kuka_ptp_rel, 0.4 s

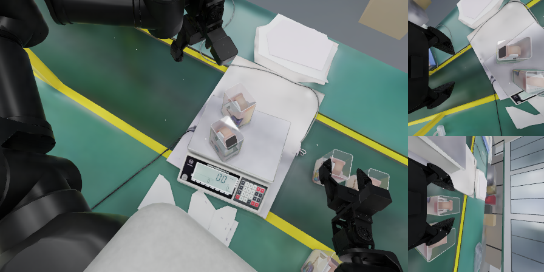R joints -47 -42 72 -90 -61 8 -14, 611 -69 140, 77 48 -42, 53 -85 0, 83. L joints -111 77 -113 -112 -10 31 -89, 430 447 273, 1 21 -98, -99 11 1, 84. Camera 154 34 884, 22 29 -93, 80 -61 0

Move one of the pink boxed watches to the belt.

R: PTP_REL {A1 -1.36, A2 0.36, A3 0.59, A4 -1.62, A5 -0.24, A6 1.04, A7 1.27}
R: GRIP(82.6)
L: GRIP(82.7)
